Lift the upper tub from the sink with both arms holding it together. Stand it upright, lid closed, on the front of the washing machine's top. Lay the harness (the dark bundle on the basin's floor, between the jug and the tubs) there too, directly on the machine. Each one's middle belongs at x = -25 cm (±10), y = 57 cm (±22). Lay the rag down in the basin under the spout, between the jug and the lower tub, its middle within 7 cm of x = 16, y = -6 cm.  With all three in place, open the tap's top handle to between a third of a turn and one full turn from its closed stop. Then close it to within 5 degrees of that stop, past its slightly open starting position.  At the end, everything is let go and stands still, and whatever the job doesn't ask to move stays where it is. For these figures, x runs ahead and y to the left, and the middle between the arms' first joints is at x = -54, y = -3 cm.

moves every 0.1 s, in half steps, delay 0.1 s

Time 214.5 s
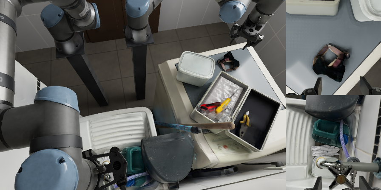C567 R470645238503600496532495405062 L618679388500600500417500555063

R499448504
R499468504
R499482502
R499488502
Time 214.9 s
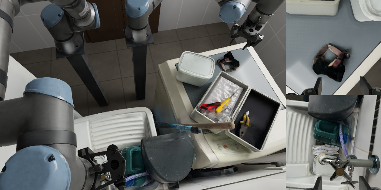C567 R470640238503600496532495405062 L618679388500600500417500555063

R500492500
R500494500
R500496500
hold
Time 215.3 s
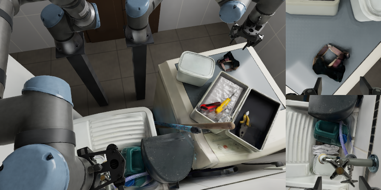C567 R470639238503600496532495405062 L618679388500600500417500555063

hold
hold
hold
hold
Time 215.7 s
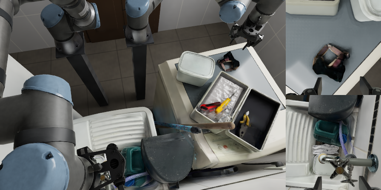C567 R470638238503600496532495405062 L618679388500600500417500555063

hold
hold
hold
hold
